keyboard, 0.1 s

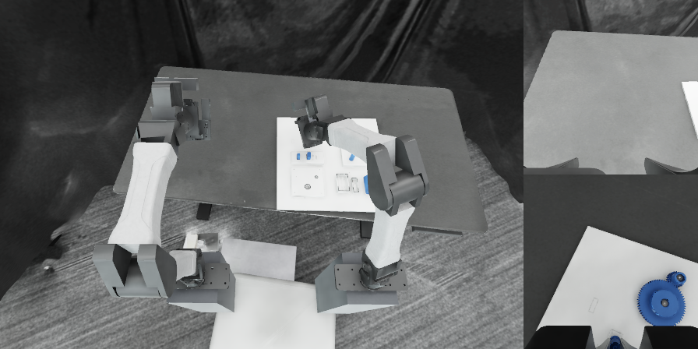R 146 834 562, -20 81 56, 94 0 34, 9. L -193 641 476, 2 66 75, 100 1 -3, 74. Camera 871, -1 88 47, 100 1 0

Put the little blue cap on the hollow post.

R> w1 k2 l1 x9
